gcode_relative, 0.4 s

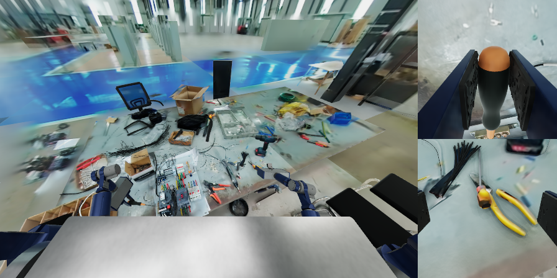R 575 -390 135, 73 1 -68, -2 -100 -4, 86. L 360 494 76, -7 -7 -100, 99 -9 -6, 23. Base. Camera 116 2 877, 71 0 -70, 0 -100 0

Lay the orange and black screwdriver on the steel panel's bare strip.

T2 G91 G1 X13.5 Y4.9 Z1.4 A1.3 B2.4 C15.7 S0.0
